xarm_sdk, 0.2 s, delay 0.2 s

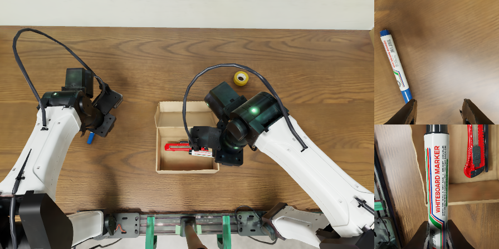R 186 -77 180, -11 16 -98, 98 -12 -13, 14. L 299 260 108, 18 -2 -98, -48 -88 -7, 41. Camera 60 29 788, 33 -4 -94, -1 -100 3
right.set_servo_cartesian([185.9, -76.9, 180.0, -172.2, -8.2, 81.9])
right.set_gripper_position(124)
left.set_servo_cartesian([298.8, 259.6, 108.2, -176.2, -9.8, -29.3])
left.set_gripper_position(365)

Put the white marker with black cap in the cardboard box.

right.set_servo_cartesian([198.7, -32.7, 164.6, -171.4, -8.7, 85.7])
right.set_gripper_position(0)
left.set_servo_cartesian([312.4, 300.9, 96.1, -178.8, -10.1, -20.4])
left.set_gripper_position(377)
